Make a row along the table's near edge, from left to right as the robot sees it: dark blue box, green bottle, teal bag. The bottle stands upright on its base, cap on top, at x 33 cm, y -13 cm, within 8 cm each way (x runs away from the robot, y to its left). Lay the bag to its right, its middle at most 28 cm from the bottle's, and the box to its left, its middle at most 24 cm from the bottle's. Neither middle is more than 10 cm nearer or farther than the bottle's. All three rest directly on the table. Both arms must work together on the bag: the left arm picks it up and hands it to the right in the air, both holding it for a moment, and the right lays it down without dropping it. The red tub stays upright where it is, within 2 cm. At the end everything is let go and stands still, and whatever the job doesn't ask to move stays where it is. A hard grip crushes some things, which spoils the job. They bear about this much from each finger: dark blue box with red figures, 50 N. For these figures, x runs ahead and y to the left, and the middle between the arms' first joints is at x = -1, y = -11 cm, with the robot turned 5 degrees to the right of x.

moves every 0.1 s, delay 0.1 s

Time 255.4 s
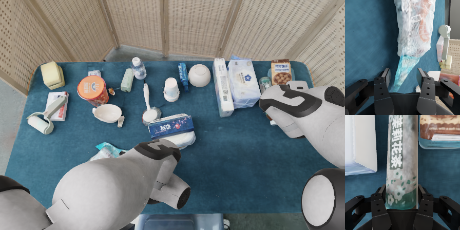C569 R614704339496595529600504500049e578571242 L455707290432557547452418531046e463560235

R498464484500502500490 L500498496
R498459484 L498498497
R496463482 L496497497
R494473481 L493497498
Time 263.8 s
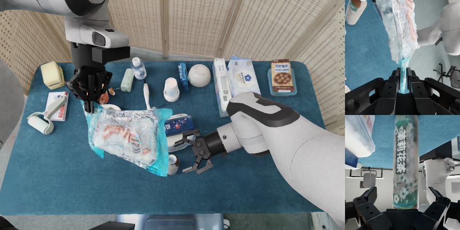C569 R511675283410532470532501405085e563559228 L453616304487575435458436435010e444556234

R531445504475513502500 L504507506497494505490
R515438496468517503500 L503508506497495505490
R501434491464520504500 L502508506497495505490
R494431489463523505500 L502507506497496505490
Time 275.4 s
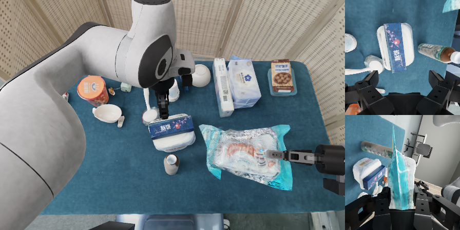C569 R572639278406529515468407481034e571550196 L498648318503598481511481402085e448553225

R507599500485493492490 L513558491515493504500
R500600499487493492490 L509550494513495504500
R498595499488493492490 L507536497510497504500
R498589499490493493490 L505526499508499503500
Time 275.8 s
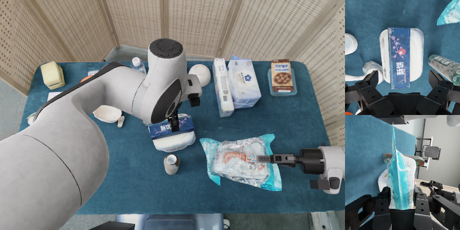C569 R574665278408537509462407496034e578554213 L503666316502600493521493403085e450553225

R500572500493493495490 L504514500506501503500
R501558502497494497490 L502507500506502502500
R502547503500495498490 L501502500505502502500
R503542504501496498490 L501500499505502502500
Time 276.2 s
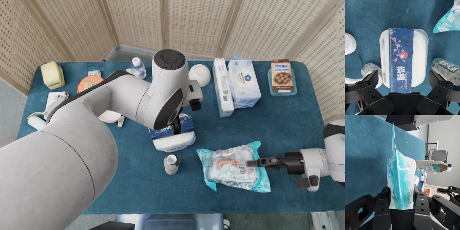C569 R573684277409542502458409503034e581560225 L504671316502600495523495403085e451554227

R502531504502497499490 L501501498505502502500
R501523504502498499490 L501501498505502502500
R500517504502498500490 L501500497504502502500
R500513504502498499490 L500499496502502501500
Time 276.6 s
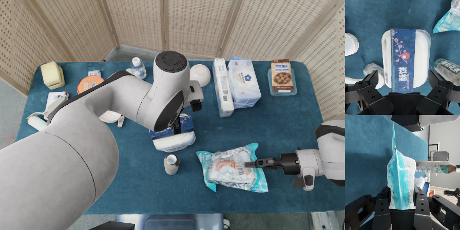C569 R574690277409542501458409503034e583564230 L504672317500600498523498403085e451554226

R500512504503498499490 L499498496
R499512503502498499490 L498496498
R499512503 L497496498
R499510502 L498496499
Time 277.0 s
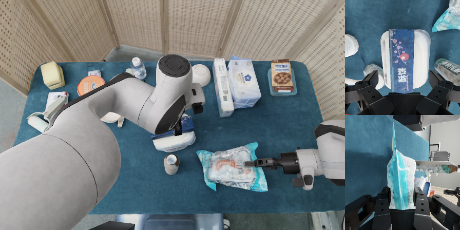C569 R574690278410543501457410502034e583564230 L505672316500600499521499402085e451554226

R500507501 L498497499
R500504500 L498499500
R500503499
R500502499
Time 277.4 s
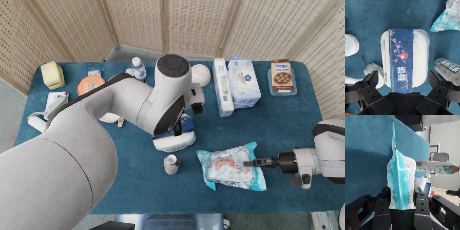C569 R574692278409542501458409500034e584565232 L505671316500600499521499402085e451553225

R500502499
R500502499
R500502499
R501502499
R501502499
R501502499
R501502499
R501502499
R501502499
R501508499500500500540 L500509500
R501515498500500500540 L500517500
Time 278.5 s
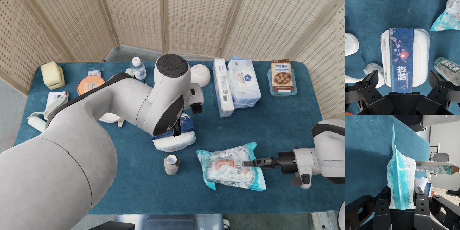C569 R574692278409542500458409500034e584565232 L504671316500600499522499402085e450553225

R501521498500500500540 L499533501
R499523499500500501540 L499547502
R506511501502500503532 L499551503
R516500504503500504520 L500551504
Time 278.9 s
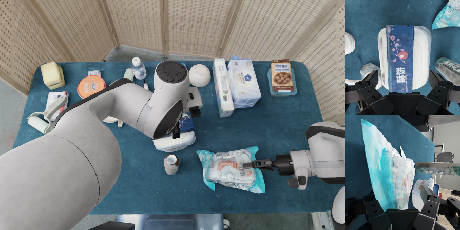C569 R574700277411545499455411503071e585568236 L503678315499600499522499402085e452554227

R527490506504500504508 L502543504
R535482505504500504500 L503535504
R540477502504499505500 L504522504
R542475498504499505500 L504512504
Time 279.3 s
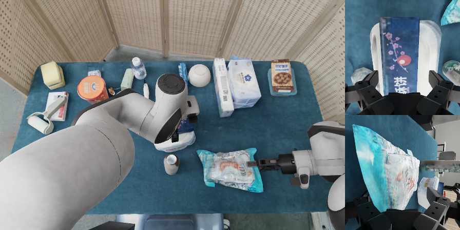C569 R580703279412547500453412504085e587571239 L502690315498600498522499402085e456558233

R537464496503498505500 L504505503501500499460
R531454496503498505500 L504502504501500499460
R522439495502497505500 L504502504501500499460
R515427495501498505500 L504502503501500499460
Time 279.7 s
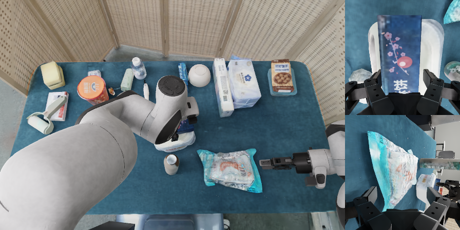C569 R590699279411546501454411503085e590572238 L502692315498600498521499402067e457558235

R510424495501498504500 L504503502501500499460
R507426493501499503500 L503504502500500499460
R505439491501499503500 L503494502500500499460
R503451489501499503500 L503485502500500499460
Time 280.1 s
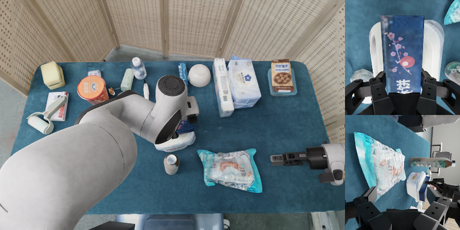C569 R594683281411545501455411501085e588567231 L503692315499600499521499402051e456558234

R501466487500499503500 L503468501
R500475486500499503500 L502450501
R499480485500499504500 L493439493500501499490
R499481485500499504500 L483433485499502500490
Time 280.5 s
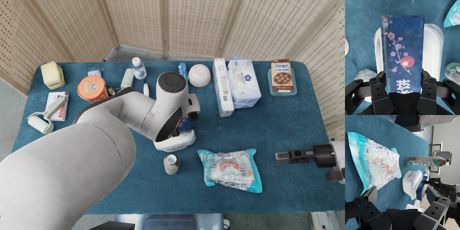C569 R595677282411546501454411501085e587564228 L504687317499600500521500402051e455557232

R499481485500499504500 L463445471499505500490
R499481486500499504500 L446461459499507500490
R500482488 L432478450499508500490
R499486493 L425489443499509501490
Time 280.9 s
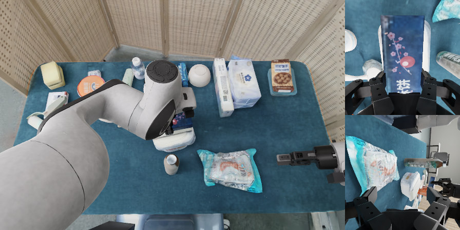C569 R595676279410543500457410501085e587563227 L497673313500600500517500401051e448552222

R498491496 L425497441500509501490
R496496499 L428501442501510500490
R496500501 L436513445502509499490
R498503501 L442524448502509499490
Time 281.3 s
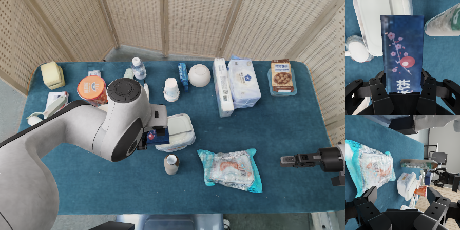C569 R595672278409542501458409500085e587562224 L476675300499600498508498400051e438549210

R500504501 L455541454502507499490
R502504501 L466553460502506499490
R503504501 L479554471501504499490
R503504501 L488552480500503500490
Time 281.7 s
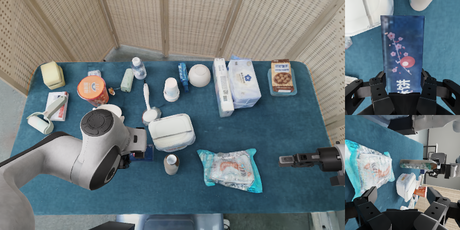C569 R594672278409542501458409500085e587561224 L463687287500600500501500400051e434548204

R503504501 L494541490
R502503501 L497532496
R502503501 L499520499
R501503501 L500510500
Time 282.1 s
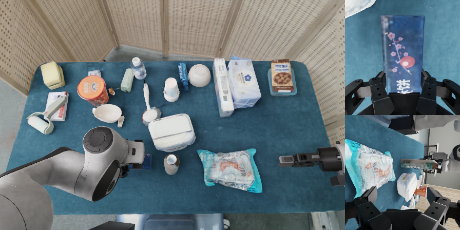C569 R595672278409543501457409501085e587561224 L460699283500600500499500400051e437549212

R501502501 L501503501
R501501501 L502499502
L502499502
L502499502
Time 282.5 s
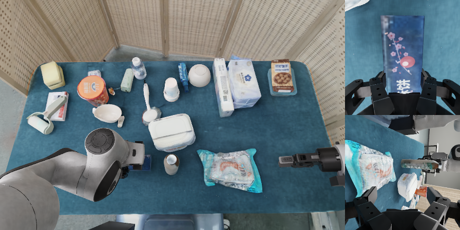C569 R595673278409542501458409501085e587562224 L460701283499600500499500400051e438549215

R501499502 L502499502
R501499502 L502499501
hold
hold
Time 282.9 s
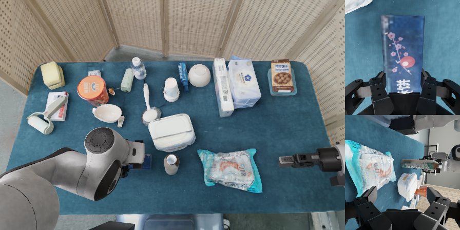C569 R595673278409543501457409501085e587562224 L460700283500600500499500400051e438549215

hold
hold
hold
hold
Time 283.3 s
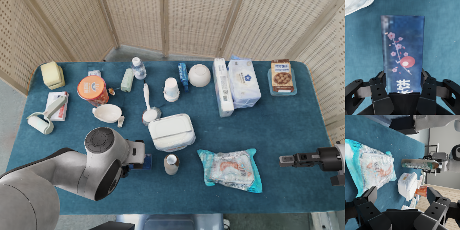C569 R595673278410543501457410501085e587562224 L460700283500600500499500400051e439550215

L500505499
L500510500
L500519500
L500528501
L500531502
L500531503
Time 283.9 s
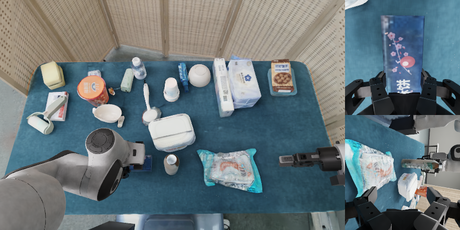C569 R595673278410543500457410501085e587562225 L460704282501600498500498400051e440550218

L500526503
L502521504
L503513504
L504507504
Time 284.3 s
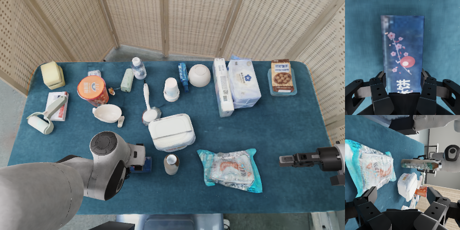C569 R595672278409542500458409501085e587562225 L459711282500600498500498400051e445553226

L504504504502501500529
L504504504502501500529
L504504504502501500529
L503504503502501500521
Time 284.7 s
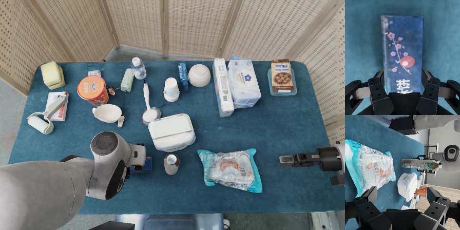C569 R595672278409542500458409501085e587562225 L460711283500600498499498400065e446553228

L502504501501500500509
L500503500
L498501500
L498499501
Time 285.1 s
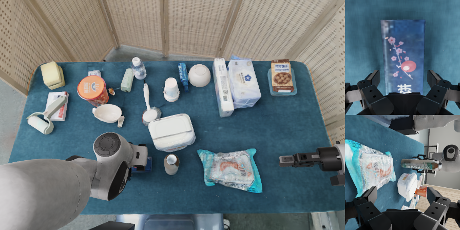C569 R595672278409542500458409501085e587562225 L461713283500600499498499400080e447554229

L498498501
L499498500
hold
L501498499
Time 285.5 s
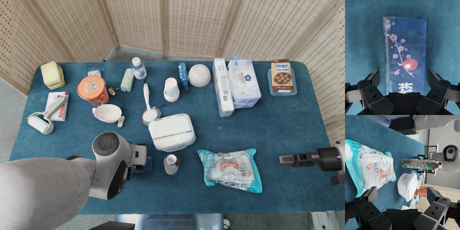C569 R595672278409542500458409501085e587562225 L460713283500600499499499400080e447554229

L501490499
L501482499
L501465499
L500450498
L500437497
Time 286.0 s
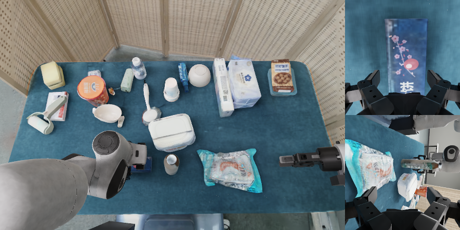C569 R595672278409542500458409501085e587562225 L461710284500600499499499400080e445553226

L499430496
L498435494
L495444493
L493459492
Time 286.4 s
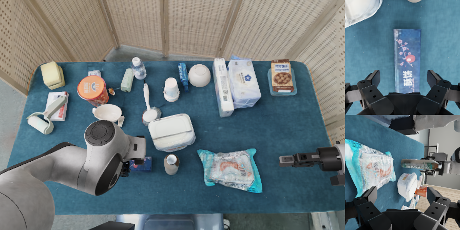C569 R595672278409542500458409501085e587562225 L462694285501600498499498400080e437549210

L492472491
L492485491
L492492491
L492496491500500503500
